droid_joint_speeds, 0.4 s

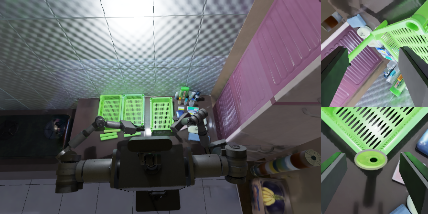R joints 125 -86 -106 -117 29 122 -9, 367 -155 196, 33 28 -90, 69 -73 2, 42. L joints -100 -62 135 -111 111 -54 2, 338 89 176, 2 -86 -52, 65 40 -64, 39. Camera -132 -33 1419, 46 -2 -89, -4 -100 0

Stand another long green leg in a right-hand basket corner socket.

[0.20, -0.10, 0.08, -0.04, 0.03, 0.27, 0.04, 0.48, 0.00, 0.00, 0.00, 0.00, 0.00, 0.00, 0.00, 0.53]
